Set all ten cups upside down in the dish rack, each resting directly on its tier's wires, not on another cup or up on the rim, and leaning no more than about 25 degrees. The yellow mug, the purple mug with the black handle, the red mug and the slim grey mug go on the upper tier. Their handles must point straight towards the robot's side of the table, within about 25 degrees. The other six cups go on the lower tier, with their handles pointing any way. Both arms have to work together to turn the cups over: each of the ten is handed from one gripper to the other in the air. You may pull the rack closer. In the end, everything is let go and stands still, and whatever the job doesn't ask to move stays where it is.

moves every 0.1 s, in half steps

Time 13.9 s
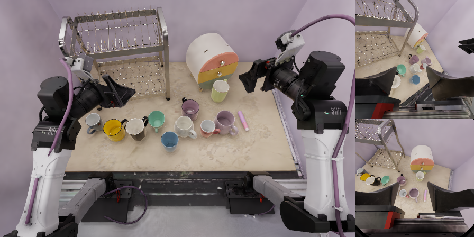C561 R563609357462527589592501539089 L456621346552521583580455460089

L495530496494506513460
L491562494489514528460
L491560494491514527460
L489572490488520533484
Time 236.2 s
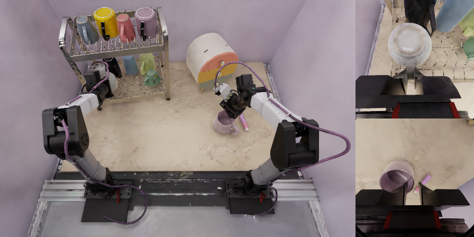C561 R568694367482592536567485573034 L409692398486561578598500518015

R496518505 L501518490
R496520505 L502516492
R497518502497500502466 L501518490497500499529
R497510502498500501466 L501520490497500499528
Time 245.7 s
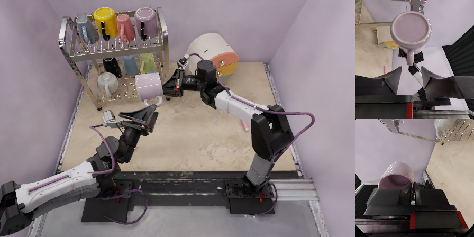C561 R482645364402511515514598517006 L479638337530485594499401485058

L514502543518502506500
L523486561512502504500
L532482560509508504500
L526466535511510498500
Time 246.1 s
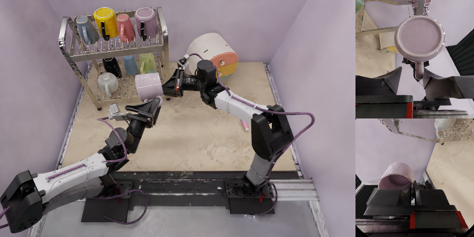C561 R482645364402511515514598517006 L482641348528486595504401484058

L517460516511510495500
L512472500510510496500
L505486497506506499500
L503494498504504500500
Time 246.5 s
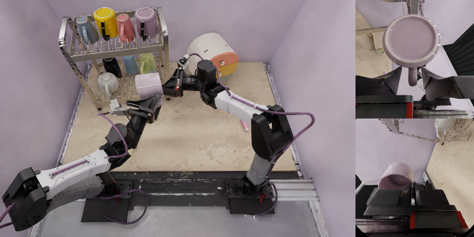C561 R482645364402511515514598517006 L483638349530482594502402480058

L503496498
L503498498
L502498496
L501498497503504501460
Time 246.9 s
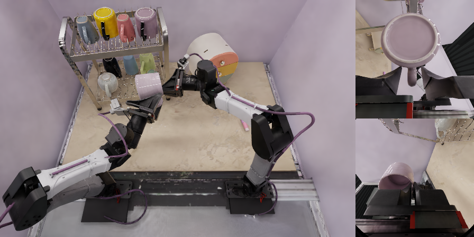C561 R482645364402511515513598517006 L484637349531481593501402479052

L501500497501502502460
L499502498501502502460
L499502498500500500481
L499504498498500501485
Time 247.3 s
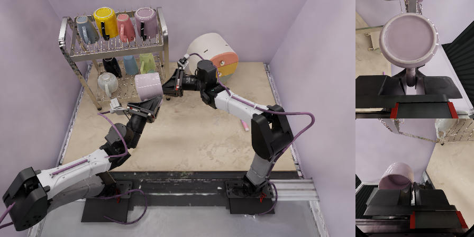C561 R482645364402511515513598517006 L484637349532480593501402479016

L501504497498500501485
L501504497498500501485
R502500499500500500528 L499504498
R502500499500500500528 L500504500
R502502499500500500525
R503512498 L498492497
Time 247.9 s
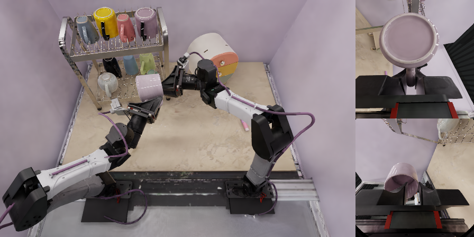C561 R481643364402509515512598519033 L484638349532483593503402481016

R503512498 L496490498
R503512498 L497492499
R503512498 L497492499
R520510502 L490494492
R536508506 L483494487
R565504510 L465498484
R589500516 L454500486
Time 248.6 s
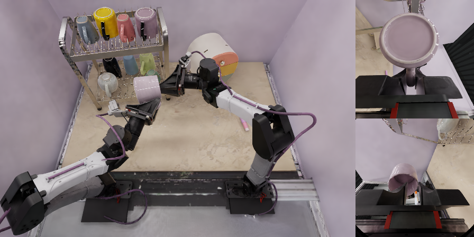C561 R485642366402508515511598519033 L481639347532482593503402480016

R594500513 L450508495501498506490
R586508506495498496500 L456514505499496514490
R567518494494494494500 L469528514495496526490
R556526492491494494500 L476540522493496539490
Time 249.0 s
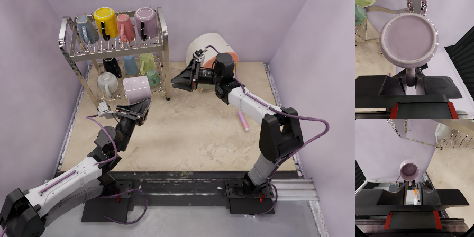C561 R497639369402507517510597521033 L472641349528485595509402482016

R546528491491496494500 L477550528490494548490
R541526491491496494500 L474548534491492555490
R534524491492498495500 L475540539492492556490
R530524491492498495500 L473528544494492555490
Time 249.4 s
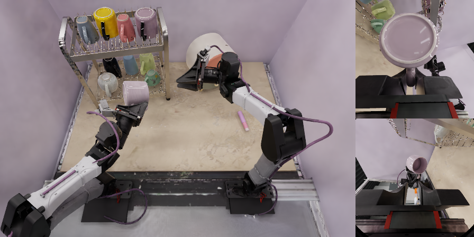C561 R502639369402507516510597520033 L467654353524502597535406493016

R525526492492498495500 L471518553497492556490
R521526492492498495500 L469508556498492555490
R516526492492500495500 L465504561500492554490
R514526492492500495500 L465504566500492554490
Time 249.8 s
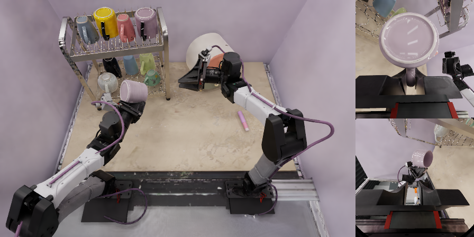C561 R503639369401507515510597520033 L462662359519516597556417503016

R512528493492500495500 L463502570498492555490
R511526491492500495500 L461502575498492555490
R508526490492500495500 L457500580498494555490
R505524492492500495500 L455498584497494553490
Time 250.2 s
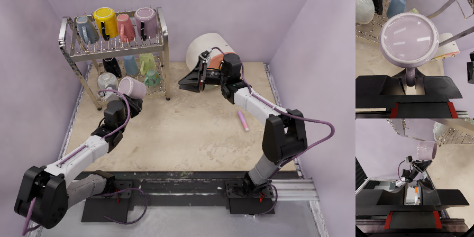C561 R503640368401508515511598519033 L456671369509530595578438512016

R504518495495500496500 L467484565502496538490
R501518495 L466484567502496538490
R499518494 L465486573501496539490
R499516494 L466480570502494534490
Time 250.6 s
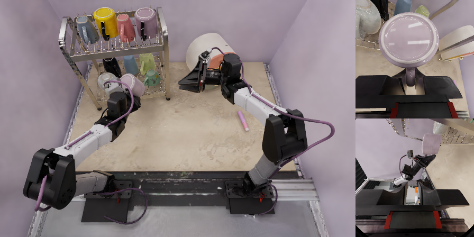C561 R504640368401508515511598519033 L451676377503538592588455515016

R496518493 L461486578500494535490
R493518493 L457490580498494539490
R494518494 L459484579500494535490
R492518491 L458492584498494534490
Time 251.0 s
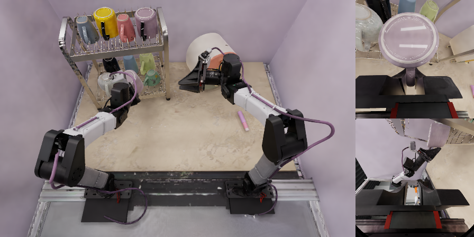C561 R503640368401508515511598519033 L448681386498545589594471517016

R489518490 L458496584496496535490
R488520491 L458496589496496535490
R489518493 L461496585496496533490
R491516496 L464492571498496527490
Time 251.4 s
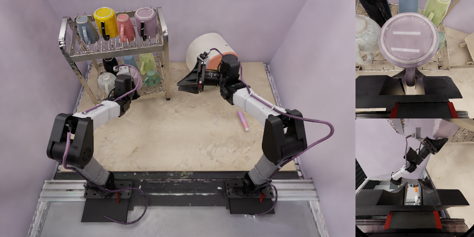C561 R502641367401509514511598518033 L444686395492551585597486517016

R492516498 L469486564500496523490
R493516497 L472482557504496518490
R493516497 L473478552506496517490
R493516497 L474476546507496515490
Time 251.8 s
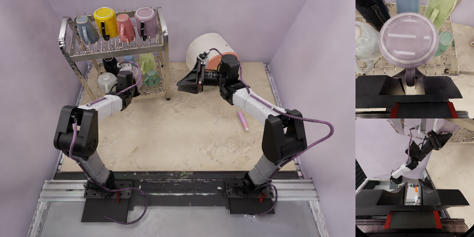C561 R502641367401509514511598518033 L442689400490555583599494516016

R493516497 L476474545507494512490
R493514497 L478472544509494511490
R497508499 L478472544509494511490
R498504501 L478472544509494511490
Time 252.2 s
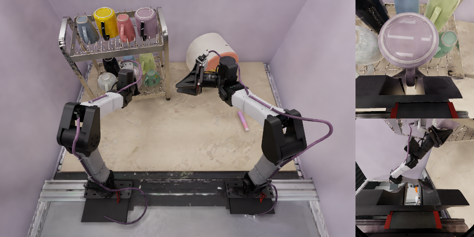C561 R501643367402510515512598517033 L442691403489556582599498514016

L478470541510494508490
L480466536511492507490
L481464530510492505490
L483462529512492504490
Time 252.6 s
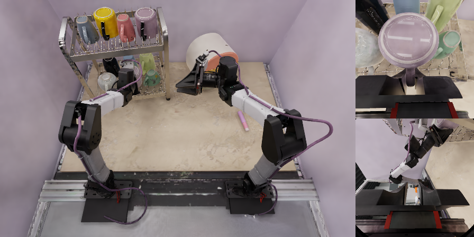C561 R501643367402510515513598517033 L441692404489557582599499514016

L483462529512492504490
L484464528512492504490
L485466525512492504490
L488476519509494504490
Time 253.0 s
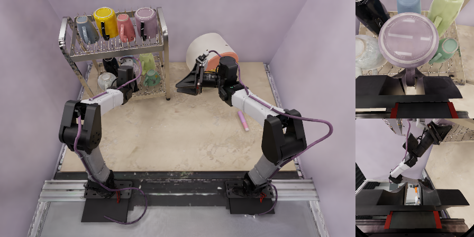C561 R501643367402510515513598517033 L440688407486554583599501516016

L492488510505496501490
L499496505
L502496503
L505496504
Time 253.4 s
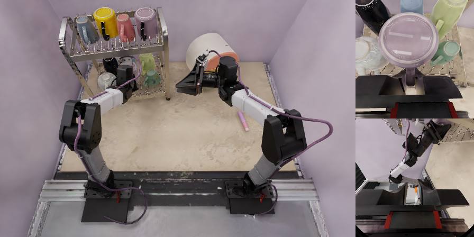C561 R501643367402510515513598517033 L439687407484553583598501518016

L504496502
L504496502
L503498501
hold
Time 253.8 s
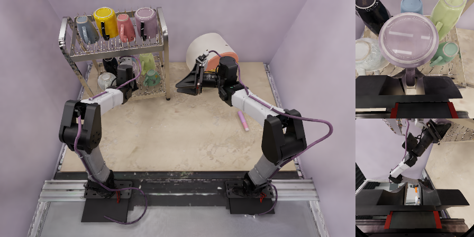C561 R501643367402510515513598517033 L439687408484552584598501518016

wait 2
L502516499
L500530500497502499490
L497542499
L497554495495502499490
L495554491493502500490
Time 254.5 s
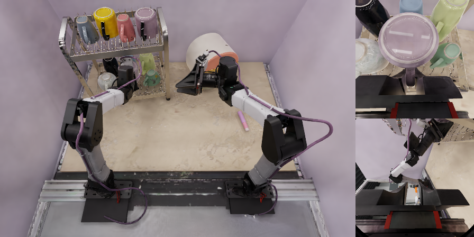C561 R501643367402510515513598517033 L439689410484551585598501518016

L494554487493502500490
L497552483491504501490
L497552483491504501490
L498546482491504501490
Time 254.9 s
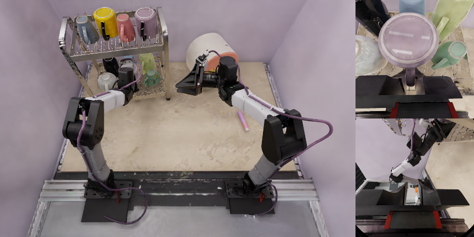C561 R501643367402510515513598517033 L438693410484551584598501518016

L498538482493504500490
L498534482493504500490
L498530482493504500490
L498530482491504501529
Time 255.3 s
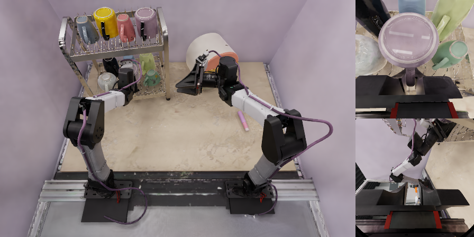C561 R501643367402510515513598517033 L438693410484551585598500518016

L497532480491504501529
L499530479491502501526
L499538475487502501500
L499538472485502502500
